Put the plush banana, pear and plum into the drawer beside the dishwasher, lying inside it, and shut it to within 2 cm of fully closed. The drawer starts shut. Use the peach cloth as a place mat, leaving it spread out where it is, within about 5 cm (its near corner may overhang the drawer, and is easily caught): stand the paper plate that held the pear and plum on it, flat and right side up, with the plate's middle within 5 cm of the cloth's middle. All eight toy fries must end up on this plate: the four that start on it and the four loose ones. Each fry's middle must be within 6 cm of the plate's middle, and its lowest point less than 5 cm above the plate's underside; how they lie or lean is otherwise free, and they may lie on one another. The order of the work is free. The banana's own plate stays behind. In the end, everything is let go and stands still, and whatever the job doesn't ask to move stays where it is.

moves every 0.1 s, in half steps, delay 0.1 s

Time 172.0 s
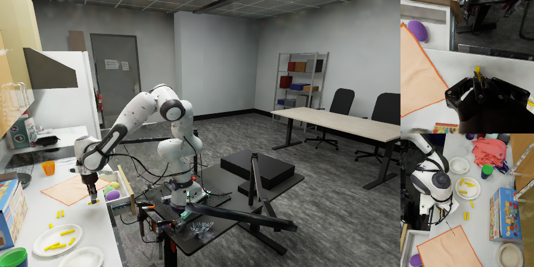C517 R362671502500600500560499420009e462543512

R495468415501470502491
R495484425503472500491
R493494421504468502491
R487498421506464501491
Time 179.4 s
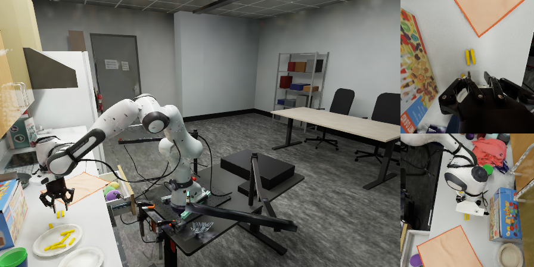C517 R334667481500600499591500541045e442554504

R455514547503470500500
R465514533503478500500
R471524521504486499500
R475534510506492501500
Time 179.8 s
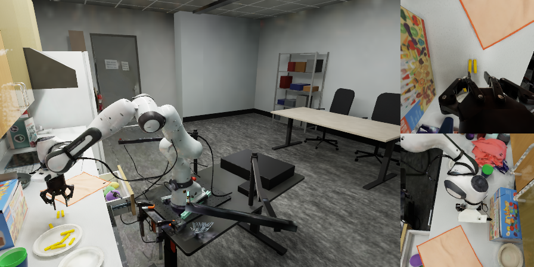C517 R330668487501600498586500551045e439555506

R476530505506494501500
R478536504506496501500
R476536505
R476536505
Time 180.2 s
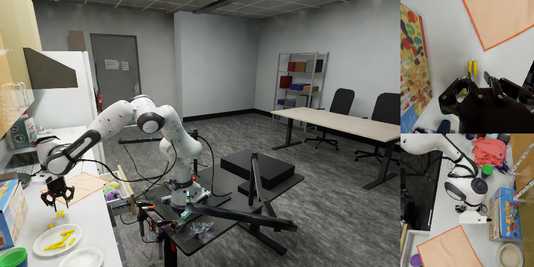C517 R331671487501600499585500553045e437556506

R475530503
R477528502
R477528499
R477528499
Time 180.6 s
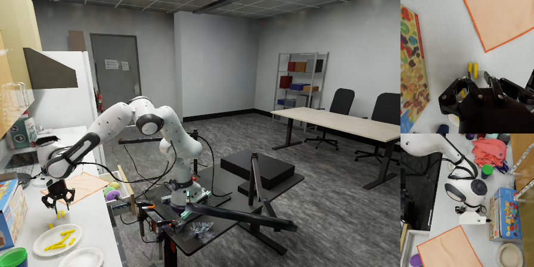C517 R330675487501600500584499554045e436557505

R477530499
R477526499
R478522501
R478516501
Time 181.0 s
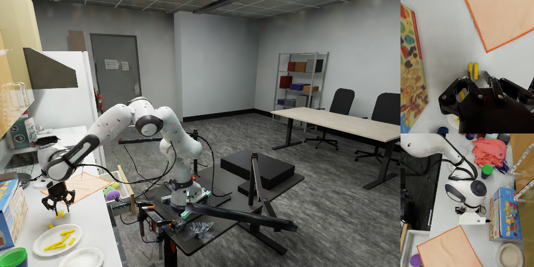C517 R330677487501600500584499554045e436558504

R478514501
R478514501
R478514501
R481514501
R487514502
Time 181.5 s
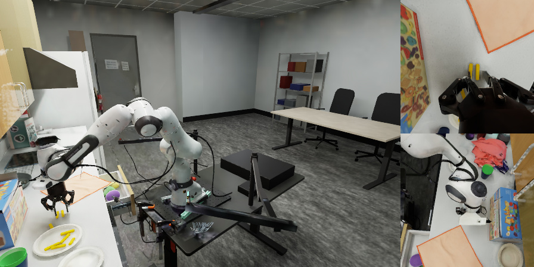C517 R329677487500600500584500554045e435559504

R494514502
R500512503
R504506502
R502496499
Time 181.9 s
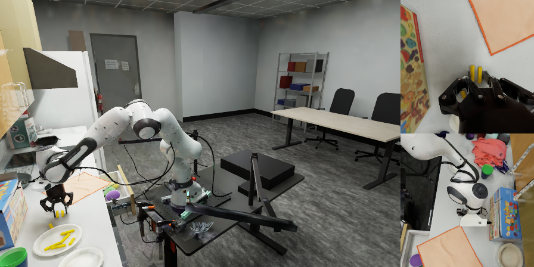C517 R327679487500600501584499554045e433561503

R502496499
R502496499
R502496499
R502496499
R502496499
R502496499
R502496499
R502496499
R502496499
R502496499498500501460
R502496499498500501460
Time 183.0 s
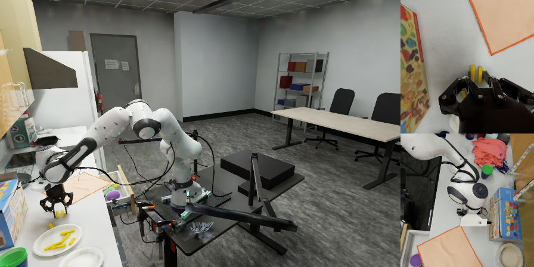C517 R327679487500600501584499554043e433561502

R503498500500500500460
R504498502500500500467
R505500504500500500476
R505500504500500500483
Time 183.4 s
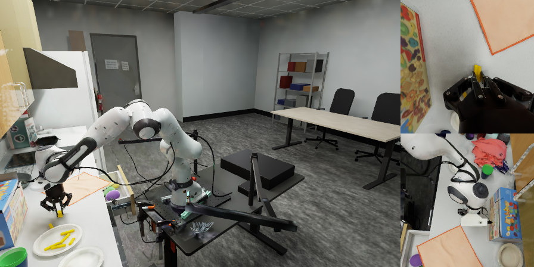C517 R327679487500600500584500554018e433561503

R505500504500500500483
R505500504500500500483
R505500504
R505500504
R505500504
R505500504
R506472498
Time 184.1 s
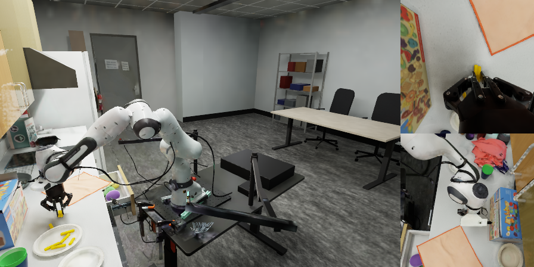C517 R327679487500600500585500553018e434560503

R506444491
R511424467
R517412448
R523430426
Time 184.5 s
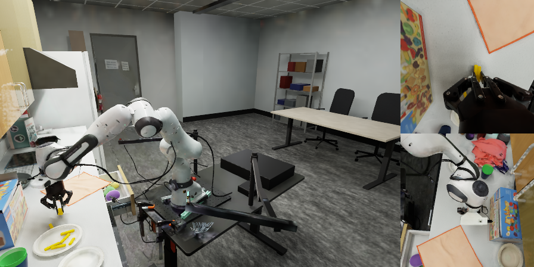C517 R328674486500600500584500554018e436559503

R527452414
R526472410
R513484436506502501490
R510488436507502503490
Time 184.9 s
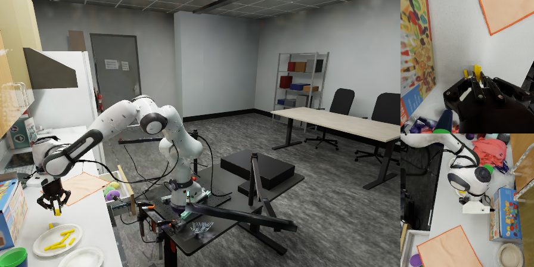C517 R335667472501600497584501555018e441556503

R507490431507502503490
R510492419507502503490
R504492430508502501490
R503496426508502501490
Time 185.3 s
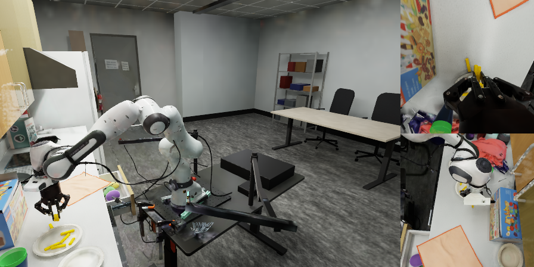C517 R339667461501600497584501555018e443556501

R503496422510502503490
R505498415508502504490
R499498434508502504490
R498510440508502504490
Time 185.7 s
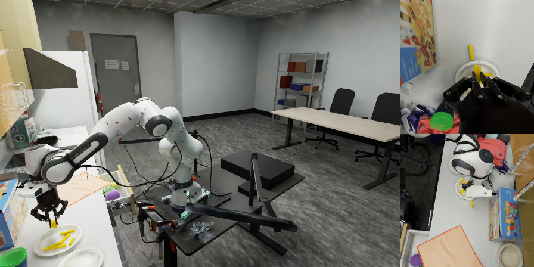C517 R343666452502600497583500555018e445558498

R495518449507502503490
R492522454507502503490
R489528464507504503490
R486530473504504502490
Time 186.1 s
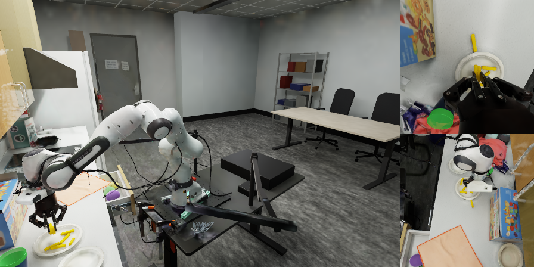C517 R345669446501600499583500556018e445560496

R482530478504504502490
R480526480
R478522479
R478520479
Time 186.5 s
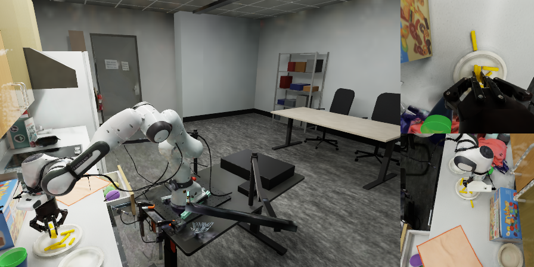C517 R346673445502600501583498556018e445562493

R476522480
R475522479498504504490
R475520479498504504490
R476516480
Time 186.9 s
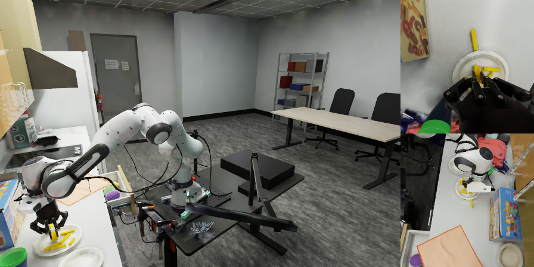C517 R346675445502600501583497556018e445563493

R476510480
R475506479
R475504479
R475504479
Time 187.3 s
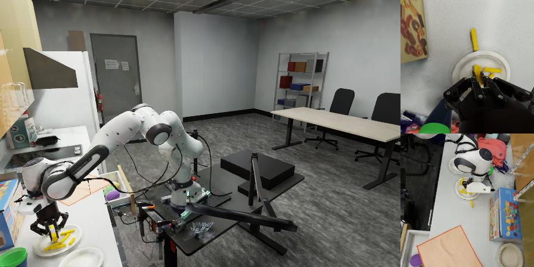C517 R346676445502600501583498556018e444564492

R478504484
R485504489
R491504494
R498502497
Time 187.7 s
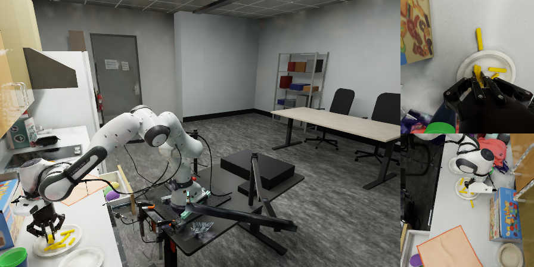C517 R343677443501600500584499555018e443566492

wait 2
R503496500
R504496502
R504498502
R504498502
R504498502
R504498502
R504498502
R504498502500500500516
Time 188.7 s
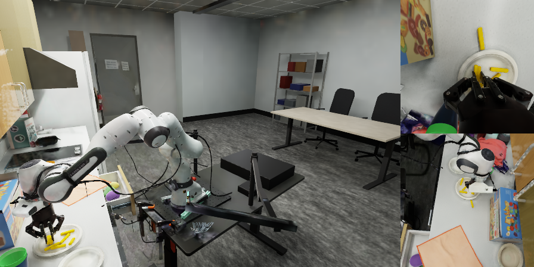C517 R343677443500600500584500554018e442567491

R504498502500500500516
R504498502500500500516
R504498502500500500510
R504498502
